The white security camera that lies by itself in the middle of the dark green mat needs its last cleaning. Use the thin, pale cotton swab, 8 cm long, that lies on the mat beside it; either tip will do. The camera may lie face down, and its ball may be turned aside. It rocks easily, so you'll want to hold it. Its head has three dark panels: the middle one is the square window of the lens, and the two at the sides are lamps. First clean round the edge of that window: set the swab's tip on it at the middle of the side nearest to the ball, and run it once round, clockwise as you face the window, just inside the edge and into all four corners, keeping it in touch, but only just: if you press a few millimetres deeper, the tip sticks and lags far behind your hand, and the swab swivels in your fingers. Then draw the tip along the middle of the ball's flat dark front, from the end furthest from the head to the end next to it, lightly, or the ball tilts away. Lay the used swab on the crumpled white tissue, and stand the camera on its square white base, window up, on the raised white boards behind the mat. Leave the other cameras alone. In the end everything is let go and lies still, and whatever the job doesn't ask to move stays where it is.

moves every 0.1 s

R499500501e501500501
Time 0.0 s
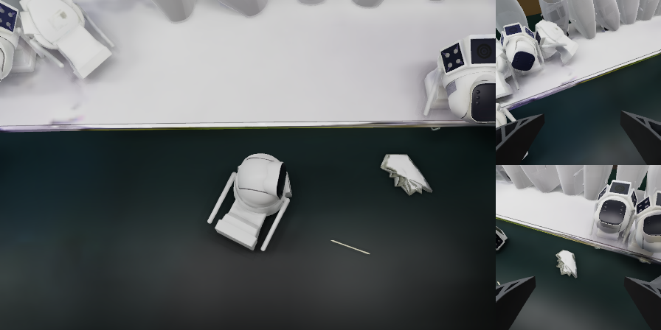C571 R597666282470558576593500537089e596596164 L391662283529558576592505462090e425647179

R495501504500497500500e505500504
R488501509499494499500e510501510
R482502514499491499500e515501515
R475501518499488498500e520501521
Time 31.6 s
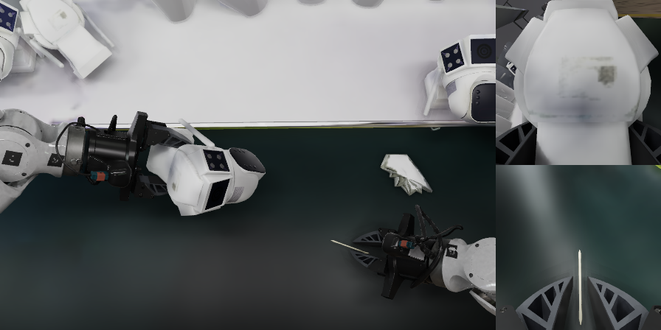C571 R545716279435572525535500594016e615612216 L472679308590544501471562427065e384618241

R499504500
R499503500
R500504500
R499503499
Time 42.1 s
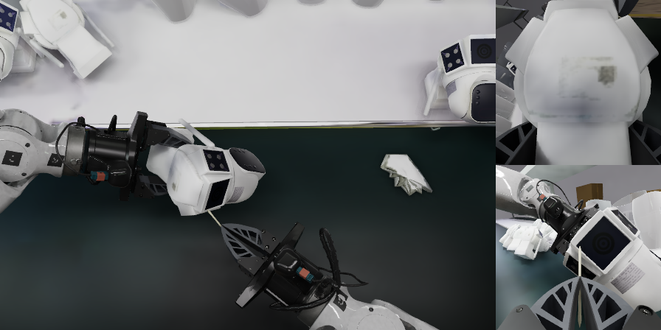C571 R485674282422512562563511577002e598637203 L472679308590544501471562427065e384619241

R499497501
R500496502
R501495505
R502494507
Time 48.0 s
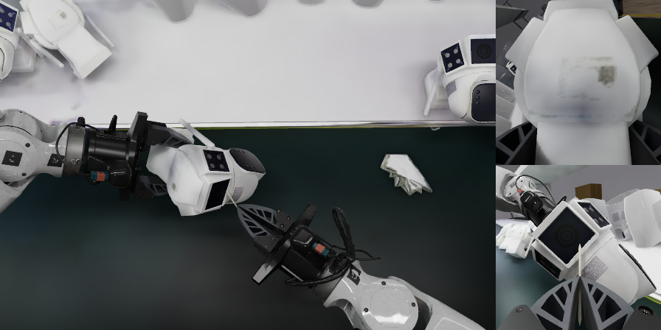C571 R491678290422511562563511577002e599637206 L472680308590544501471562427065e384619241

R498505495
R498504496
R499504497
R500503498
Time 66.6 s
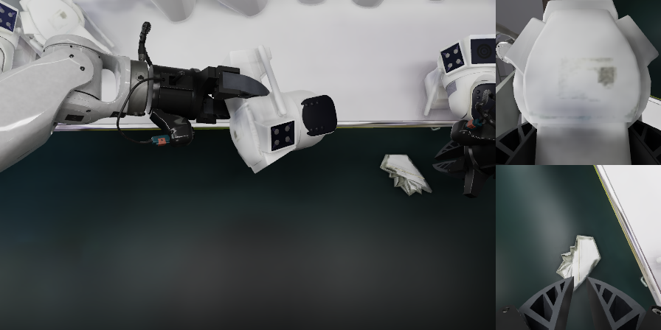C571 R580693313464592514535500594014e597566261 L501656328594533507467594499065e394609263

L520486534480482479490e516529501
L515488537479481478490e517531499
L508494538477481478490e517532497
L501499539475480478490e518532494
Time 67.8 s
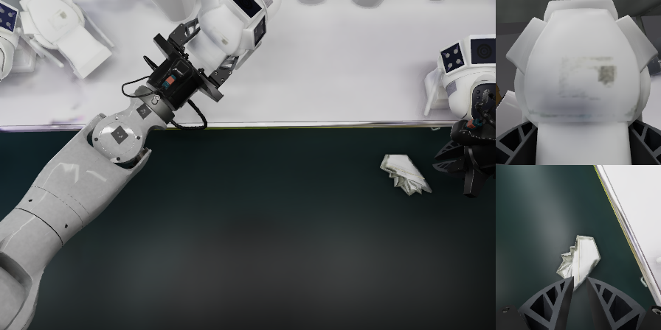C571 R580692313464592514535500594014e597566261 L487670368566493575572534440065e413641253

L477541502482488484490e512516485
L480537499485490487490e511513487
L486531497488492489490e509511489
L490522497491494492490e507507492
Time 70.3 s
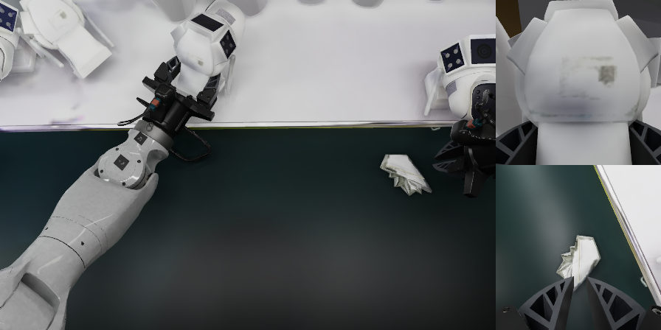C571 R580692313464592514535500594014e597566261 L475691367549500587587501451065e420648247

L500510494
L499509493
L499510493
L499511494
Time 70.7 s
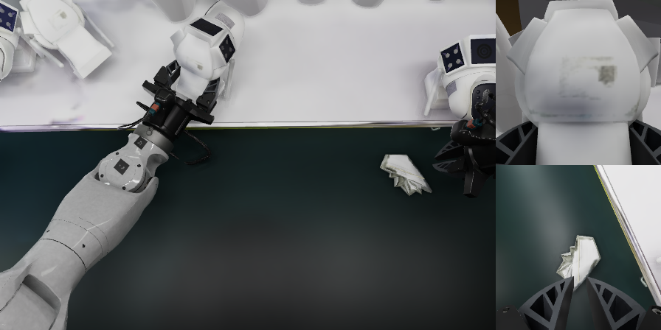C571 R580692313464592514535500594014e597566261 L475693366549499587587501451065e421648246

L498513493
L498514492
L497515491
L497515492
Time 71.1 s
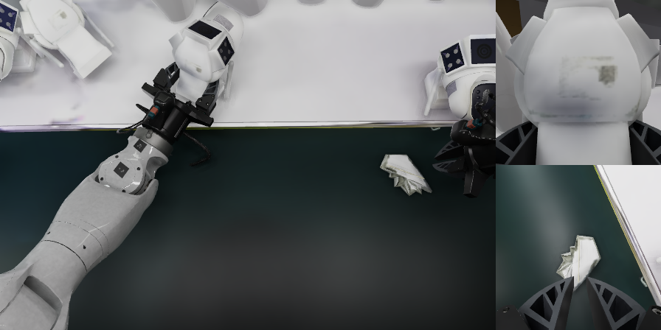C571 R580692313464592514535500594014e597566261 L475693365549497587587500451065e421649246

L497516492497501501490
L497517492497501501490
L497517492497500501490
L498517492497500501490
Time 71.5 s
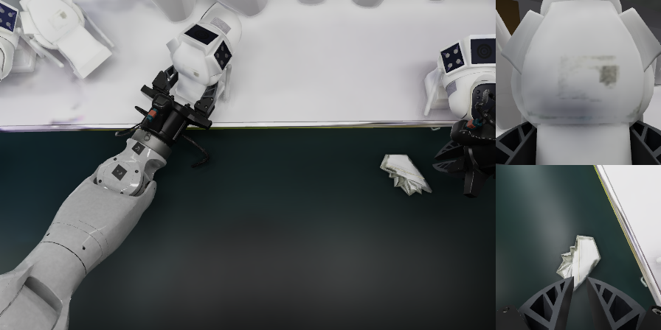C571 R580692313464592514535500594014e597566261 L474694364550497587587500450065e421649246

L497518492497500502490
L497518492497500502490
L498518492496500502490
L498518492496500502490
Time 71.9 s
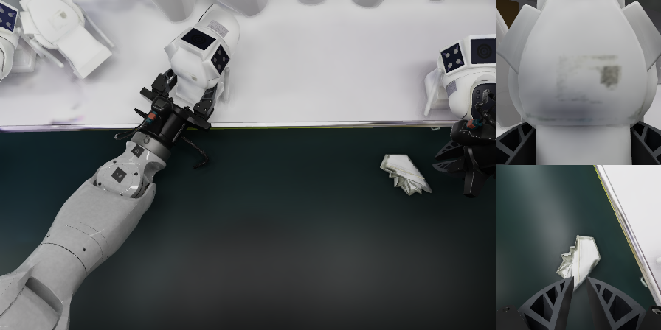C571 R580692313464592514535500594014e597566261 L474695363550496587587500450065e421649245

L498518492496500502490
L497519492497500501490
L497519491497500501490
L498519492496500502490
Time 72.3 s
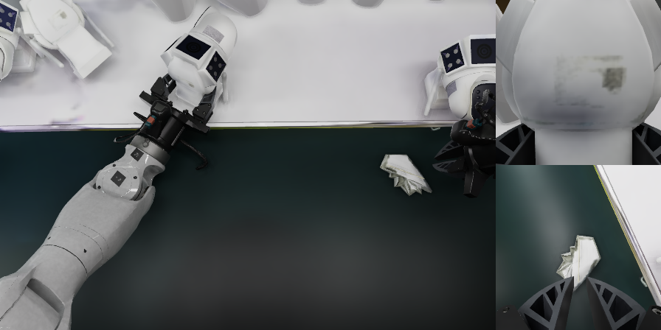C571 R580693313464592514535500594014e597566261 L473696362550496587587500450065e422649245

L498517493496500502490
L499515494496500502490
L499515494496500502490
L499515494497500501490
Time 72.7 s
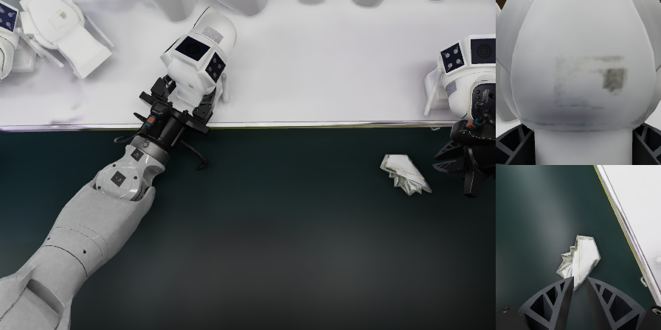C571 R580693313464592514535500594014e597566261 L473697362550497587587500450065e421649245

L499515493497500501490
L499515494496500502490
L499515494496500502490
L499515494497500502490
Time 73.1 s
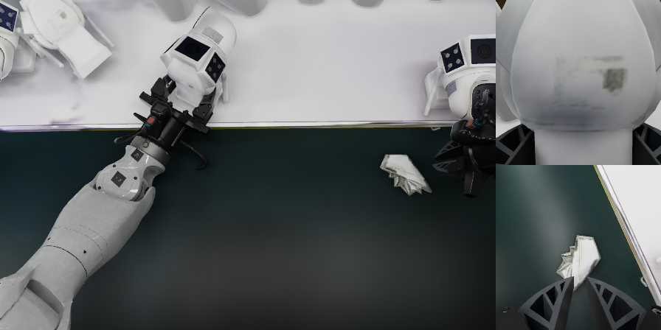C571 R580693313464592514535500594014e597566261 L473697362550497587587500450065e422649245

L499515494497500502490
L499515494497500502490
L499515494497500502490
L499515494496500502490
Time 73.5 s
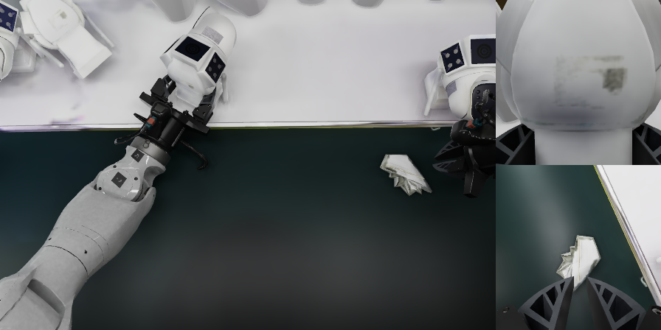C571 R580693313464592514535500594014e597566261 L473696362549496587587500451065e422649245

L499515494496500502490
L499515494496500502490
L499515494497500501490
L499515494497501501490
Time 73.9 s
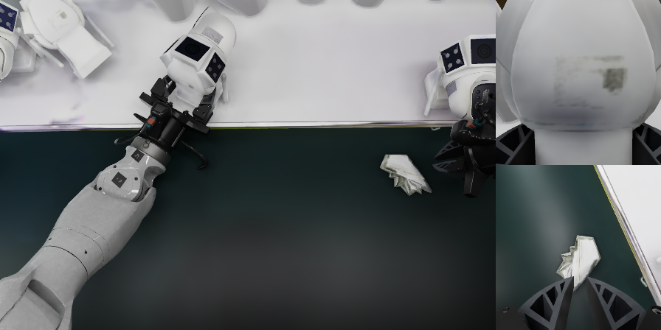C571 R580693313464592514535500594014e597566261 L473696362549496587587500450065e422649245

L499515494496501502490
L499515494496500502490
L499515494496500502490
L499515494497500502490
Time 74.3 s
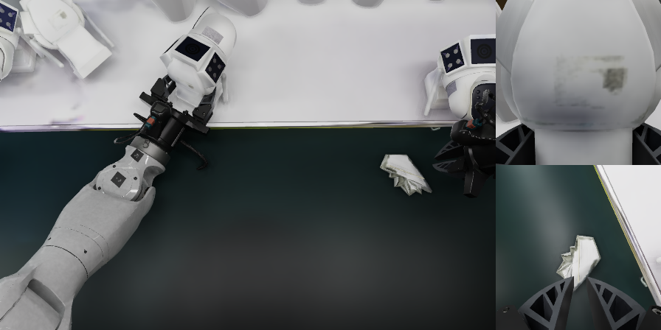C571 R580693313464592514535500594014e597566261 L473696362550496587587500450065e422649245

L499515494497500502490
L499509497496500502490
L500503499496500502490
L500503498497500502514
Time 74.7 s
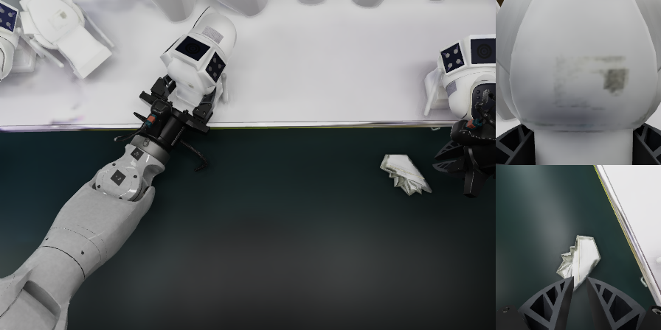C571 R580693313464592514535500594014e597566261 L473697362550499587587500450065e420649244

L499503498499500501511
L499503498499500500510
L499503499
L499503499
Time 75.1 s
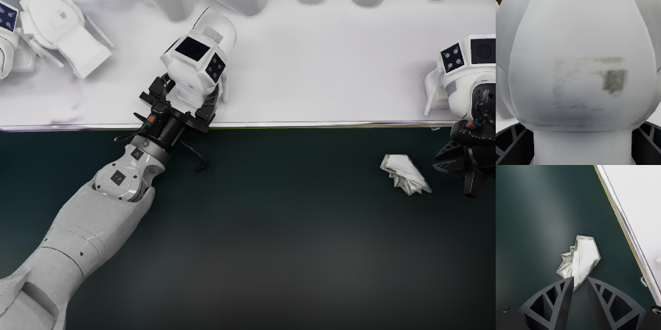C571 R580693313464592514535500594014e597566261 L473697362550499587587500450075e420649244

L499503499
L496503494
L493503489
L492503489
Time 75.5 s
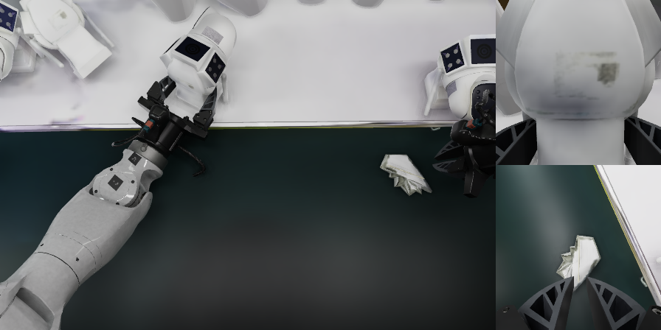C571 R580693313464592514535500594014e597566261 L472698359550500587587500450075e418649242

L492501490500500500514
L492499489501500500514
L490499487500499500508
L492500488
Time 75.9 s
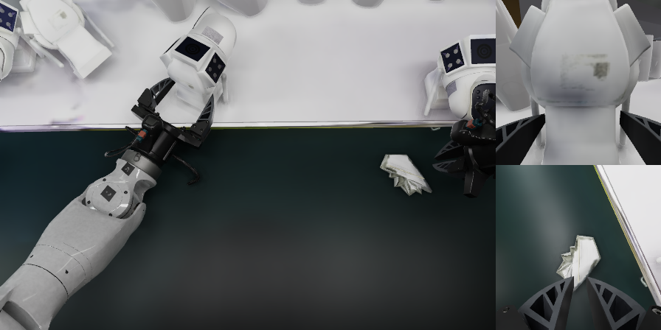C571 R580693313464592514535500594014e597566261 L469697355550500587587500450088e414649238

L492499489
L491498489
L490497488
L491498488
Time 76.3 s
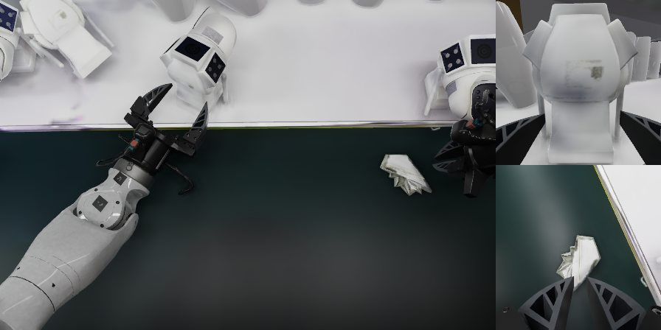C571 R580693313464592514535500594014e597566261 L466696350550500587587500450088e409648233

L489489483
L486479478
L483469475
L483464474
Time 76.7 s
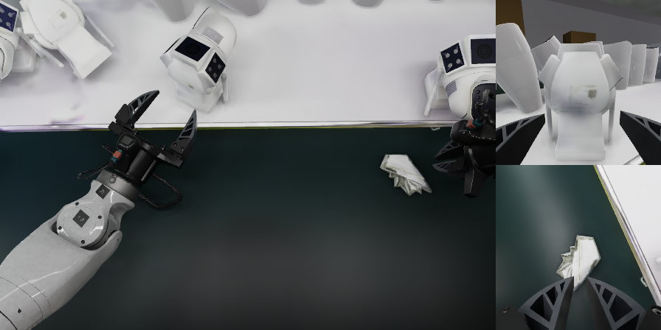C571 R580693313464592514535500594014e597566261 L462688343550500587587499450088e400644226

L489477484
L495494494
hold
hold
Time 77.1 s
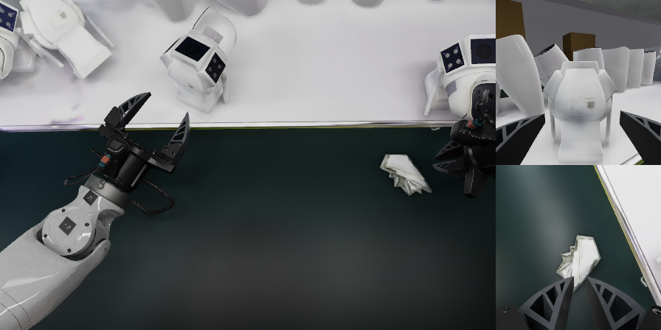C571 R580693313464592514535500594014e597566261 L460683339550500587587500450088e394639223

hold
hold
hold
hold
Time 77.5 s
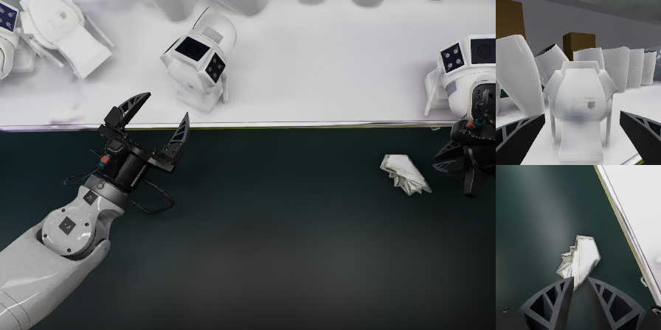C571 R580693313464592514535500594014e597566261 L460683339550500587587500450088e394639223

hold
hold
hold
hold
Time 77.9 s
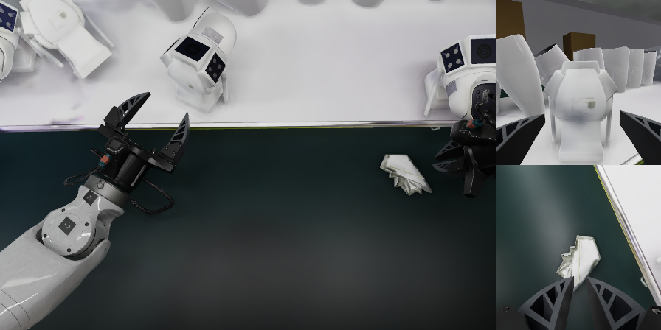C571 R580693313464592514535500594014e597566261 L460683339550500587587500450088e394639223

hold
hold
hold
hold
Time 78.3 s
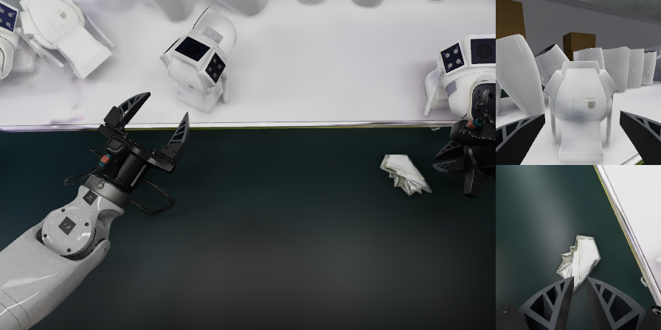C571 R580693313464592514535500594014e597566261 L460683339550500587587500450088e394639223

done
